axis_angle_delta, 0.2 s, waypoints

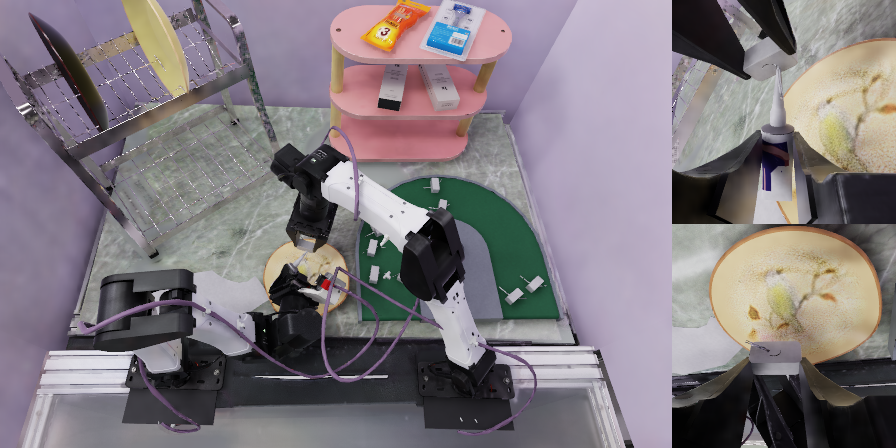R 260 43 124, 7 7 -99, -25 -96 -9, 38. L 206 73 86, 98 -11 -16, -19 -74 -65, 26. Camera -175 -9 962, 50 -1 -87, 2 -100 3

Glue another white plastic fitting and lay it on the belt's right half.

right position: 4.2 -4.2 -0.2; rotation: -0.27 0.32 0.91 1.4; gripper: 0.0
left position: 0.0 0.0 0.0; rotation: 0.09 -0.48 0.87 0.1; gripper: 0.0
